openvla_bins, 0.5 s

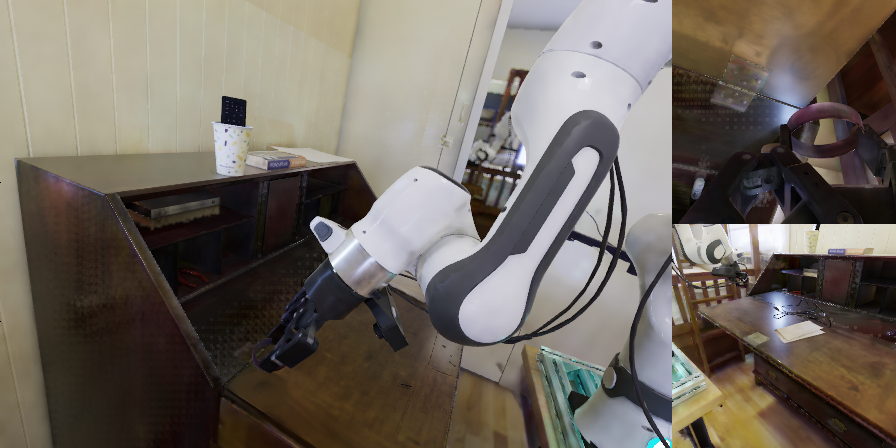R -95 187 482, -67 70 24, 2 33 -94, 55. Camera 421, 17 -93 -32

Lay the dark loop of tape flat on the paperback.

128 129 129 128 128 128 44
